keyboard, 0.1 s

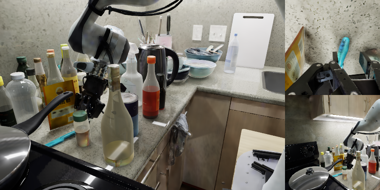R -212 383 623, -33 86 -38, 76 0 -65, 42. Camera 422, 0 41 91, 100 0 0

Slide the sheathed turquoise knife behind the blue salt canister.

> a1 f2
